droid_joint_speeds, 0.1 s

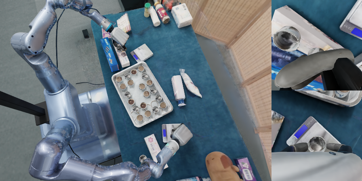R joints 51 -85 -2 -46 -93 35 37, 526 -263 48, -16 30 -94, 89 46 -1, 39, tips -11 98 114, -26 133 141, -31 77 83, -45 60 77, -63 68 61. L joints -39 -71 13 -48 121 69 -35, 370 350 73, -26 -23 -94, 66 -75 0, 38, tips 13 93 120, 28 128 139, 32 74 89, 50 64 80, 65 80 68. Camera 286 -269 1062, 9 29 -95, 95 -30 0

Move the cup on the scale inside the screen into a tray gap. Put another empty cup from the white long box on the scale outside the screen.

[0.05, 0.34, 0.27, -0.89, 0.35, -0.19, -0.78, 0.78, 0.000, 0.000, 0.000, 0.000, 0.000, 0.000, 0.000, 0.000, 0.000, 0.000, 0.000, 0.000, 0.000, 0.000, 0.000, -0.16, 0.10, -0.08, -0.27, -0.20, -0.37, -0.01, 0.78, 0.000, 0.000, 0.000, 0.000, 0.000, 0.000, 0.000, 0.000, 0.000, 0.000, 0.000, 0.000, 0.000, 0.000, 0.000]
